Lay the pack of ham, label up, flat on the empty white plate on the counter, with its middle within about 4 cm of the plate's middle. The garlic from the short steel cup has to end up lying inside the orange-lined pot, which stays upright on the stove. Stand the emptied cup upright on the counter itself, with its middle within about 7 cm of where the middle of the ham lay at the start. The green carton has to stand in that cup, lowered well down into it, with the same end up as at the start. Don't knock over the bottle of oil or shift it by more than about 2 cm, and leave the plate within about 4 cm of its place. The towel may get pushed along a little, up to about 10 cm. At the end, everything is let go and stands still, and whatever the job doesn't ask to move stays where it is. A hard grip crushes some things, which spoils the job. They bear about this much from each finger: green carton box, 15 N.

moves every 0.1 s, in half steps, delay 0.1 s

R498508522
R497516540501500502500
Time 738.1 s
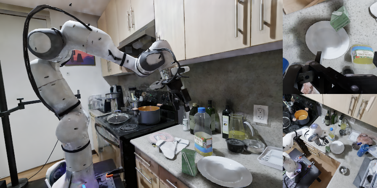C506 R547541410527596494475513596088e414460392

R495530583503502505500
R495542615504504507500
R494552643505504509500
R496556658508504510500
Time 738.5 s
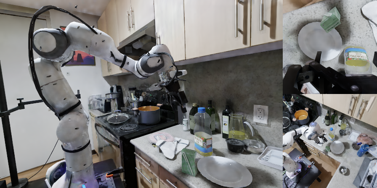C506 R545546421524597494474513596088e416460393

R501558664508504510500
R506558664508506510500
R508562663508506510500
R509566662508506510500
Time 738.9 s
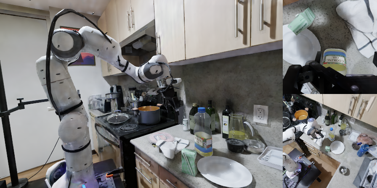C506 R543555444520598496474509596088e425460398

R509570662508506510500
R509572662508506510500
R509576662508506510500
R508580663508506510500
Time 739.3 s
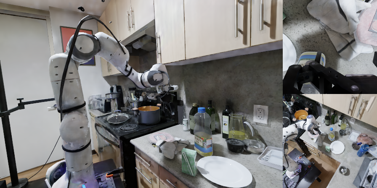C506 R541565466515599497475506597088e437461406

R508582660508506510500
R509582657506506511500
R510574643505506509500
R514566632504506507500
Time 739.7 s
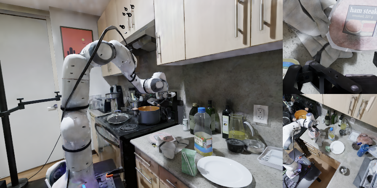C506 R539578488510600500476503597088e449466415

R517552605505504504500
R518540586
R519522556
R518508533
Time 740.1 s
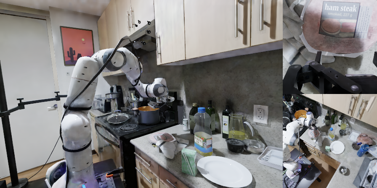C506 R539586503506600502477500597088e458472423

R515498519
R513494511
R509494509
R507496508
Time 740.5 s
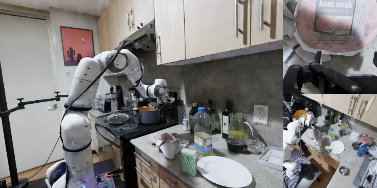C506 R540587505507600502477499597088e460474425

R503500505
hold
hold
hold
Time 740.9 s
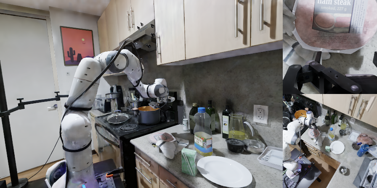C506 R541587506507600502478500597088e460474425

hold
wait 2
R512510505500500496500
R525520512501498490500
R546538525505496484500
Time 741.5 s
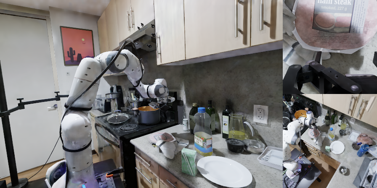C506 R542587506508600502478500597088e461475426

R561552535506494478500
R558552534506494478500
R558564530505496481500
R557570528505496484500
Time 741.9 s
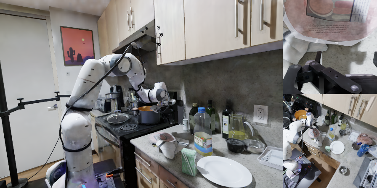C506 R548593510518598504475500597088e464478428

R547558522503498489500
R536562515502498492500
R526558511
R520550507
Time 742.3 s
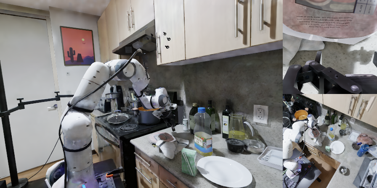C506 R553603513522597506474500596088e469484433

R516546505
R514538504
R513532502
R510528501
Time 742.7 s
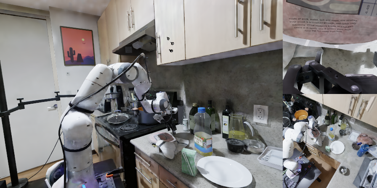C506 R554610513522597506473500596088e472487435

R509524500
R509518500
R509516500
R509516500
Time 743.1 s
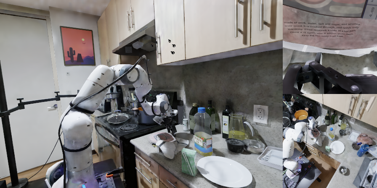C506 R554614514522597506473500596088e473489436

R509516500
R509512500
R509508500
R509502500
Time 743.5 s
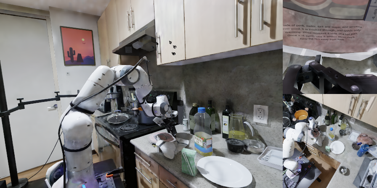C506 R554616514522597506473500596088e473490437

R509500500
R506500499
R504500500
hold
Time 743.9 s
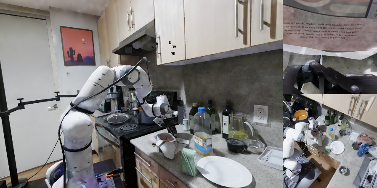C506 R556616514524597506473500596088e473491437

hold
R492500498
R484502495
R473502492
R462502489
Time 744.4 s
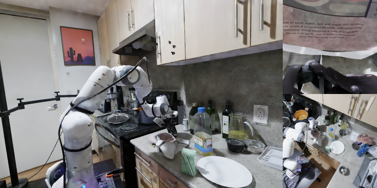C506 R555616514524597507473500596088e473490437

R450500484
R438500479
R425500473498502505500
R415500470498502505500
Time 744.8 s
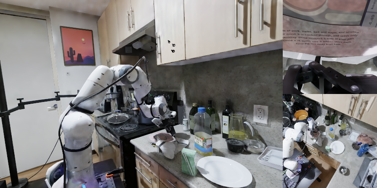C506 R552617514525596507473500596089e472489438

R405500461497502506500
R400500455497502506500
R396500448497502506500
R394500444497502506500
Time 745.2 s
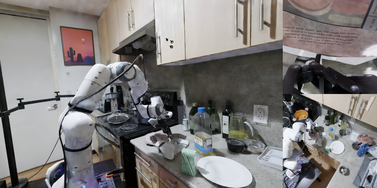C506 R544617513524597507473499596089e468485437

R394500440497500506500
R393500438497500506500
R392500436497500506500
R393500435495500507500
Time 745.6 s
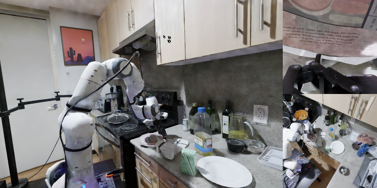C506 R534617509524597508473499596089e463481435

R394500437495502507500
R397500438497502506500
R406500442496500505500
R415500446
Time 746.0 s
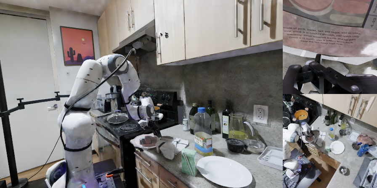C506 R524617504522597507474499596089e459477432

R434500454
R449500462
R465464469
R475426475
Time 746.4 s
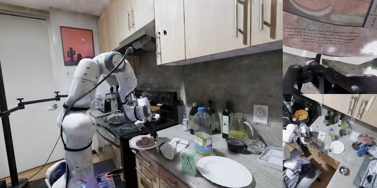C506 R518617501522597507473499596089e455474430

R474400473501500506500
R471384468506500511500
R458396453516498516495
R446414439523496521495
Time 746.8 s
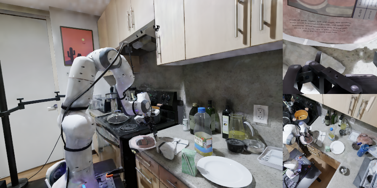C506 R517605502520597510475495597088e450469425

R433434428530494525492
R430448427531494524500
R441462439525494516500
R439464440529494516500
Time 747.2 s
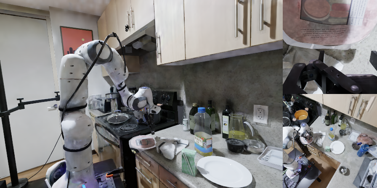C506 R512596496508596525478477595080e442464415

R435462440533494518500
R430464436539494522492
R432464430542494522492
R436472426546496520490
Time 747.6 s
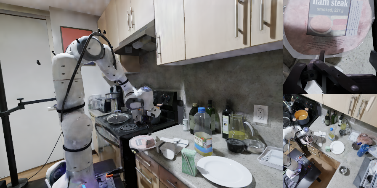C506 R505593489499591541481460590075e435461409

R438482425549498519500
R442498420551500513494
R446512418553504509500
R452522421551506506493
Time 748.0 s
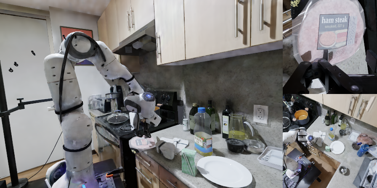C506 R499593478491580560488439579067e431460402

R460524428548508503500
R468522442541508500500
R479512466530504500500
R484512475524504498500
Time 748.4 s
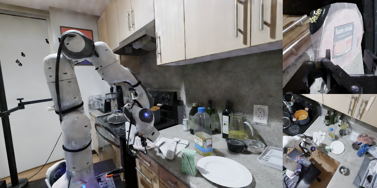C506 R494597467492565575494424565061e433460399

R488510482522504499500
R488510482522504499500
R489510481520504498500
R490510482517504498500
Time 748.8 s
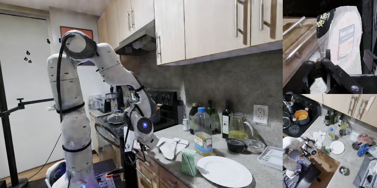C506 R493600463492559580496419559061e436461399

R491506487517504498500
R491504489517504498500
R491504489517504498500
R492502490517504498500
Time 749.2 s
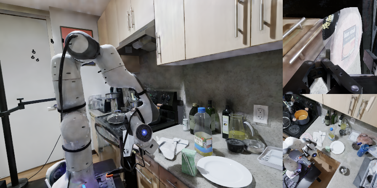C506 R492602461493555583497417555061e440462400

R495500496512504498500
R496496500510504497500
R497492504509502495500
R497490506509502495500
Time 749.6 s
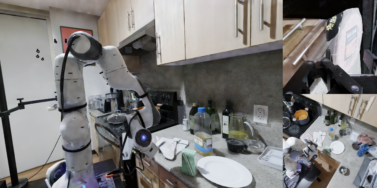C506 R492603459493553585498415553061e443462400

R498490505509502495500
R497492504507502496500
R496496502
R496498502
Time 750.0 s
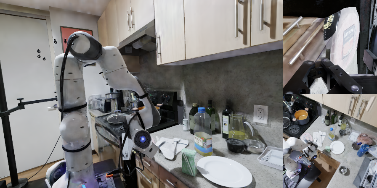C506 R492602459495550586497414550061e443462400

R496500502
R497500504
hold
hold
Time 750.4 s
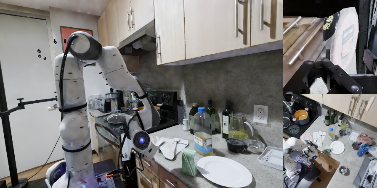C506 R491602460495549587496413549061e443462400

hold
hold
hold
R498518508512502500500
R493536520524504503500
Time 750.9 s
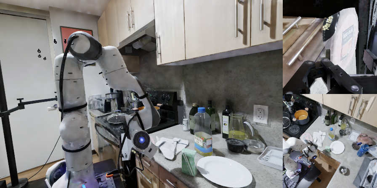C506 R491602460495549587496413549061e445463400

R488556527536504503500
R488574527539504504500
R490576531531504503500
R489570538523502504500
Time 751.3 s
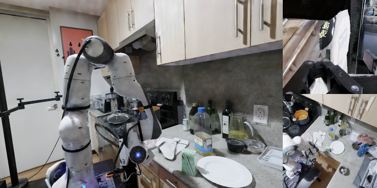C506 R488605464498533594498406533061e457468405

R482552551513500502500
R479530562507498501500
R476514564
R474504565
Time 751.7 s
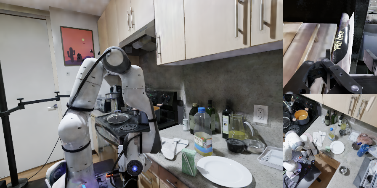C506 R486612471499526597500403526061e470476411

R474502556
R474504544
R480506525497496499460
R485508510496496500460
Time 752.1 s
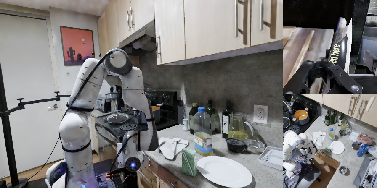C506 R483612479499524597500403524060e470477415

R490508503496498500460
R493508499496498500460
R493508499496498500462
R494506501497498499472
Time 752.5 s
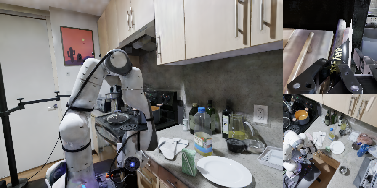C506 R482612480499524597500403524024e470477415

R496506502497498499480
R496506502497498499482
R496506502497498499483
R496504502497498499483
R496504502
R496504502
R496504502
R496504502
R496474502
R496444502
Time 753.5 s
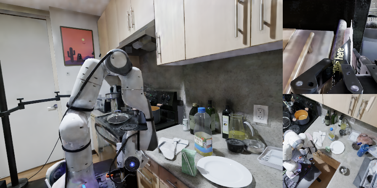C506 R482612480499524597500403524017e469476415

R496416500
R496396497496498500484
R495412496496498502486
R493436492496498502488
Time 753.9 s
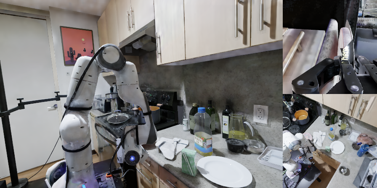C506 R482604481498525597499403525012e462471413

R491456491501498502488
R493468492503498501489
R494474494
R498476496
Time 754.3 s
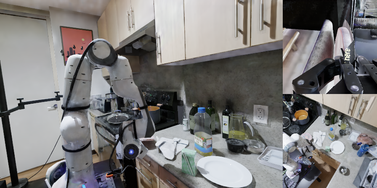C506 R481601481498527596499404527011e454467409

R503476496
R505478497
R504484498
R501490497
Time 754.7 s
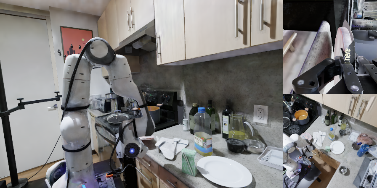C506 R481598480497527596498404527011e452466408

R501496497
hold
hold
hold
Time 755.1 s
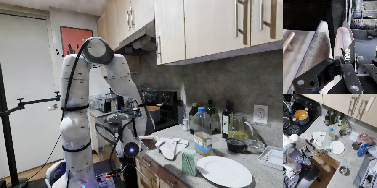C506 R481597480497526596498403526011e451465407

hold
hold
hold
hold
R499504503
